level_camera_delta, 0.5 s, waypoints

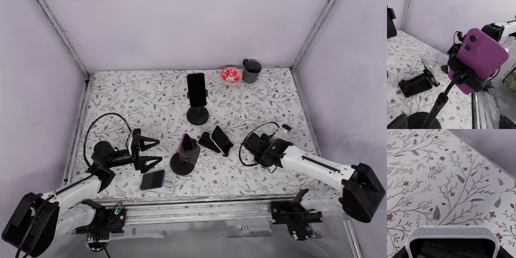R 346 857 378, 46 65 61, 79 0 -61, 76. L -129 771 310, 97 3 23, 22 -41 -88, 94. Camera 971, 0 89 46, 100 -1 0

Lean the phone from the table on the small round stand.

R501502499500500499519 L500500500500500500501
